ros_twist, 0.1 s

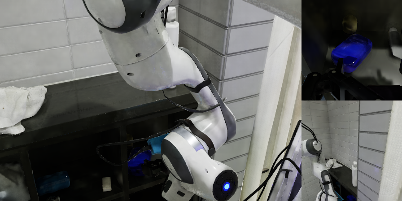R 435 -263 85, 73 -50 -46, -56 -83 1, 88. Camera 73 412 738, 43 -75 -51, -87 -50 0

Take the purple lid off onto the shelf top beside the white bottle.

twist: {linear: {x: 0.094, y: -0.105, z: -0.012}, angular: {x: -0.10, y: -0.18, z: 0.30}}
gripper: {position: 0.088}
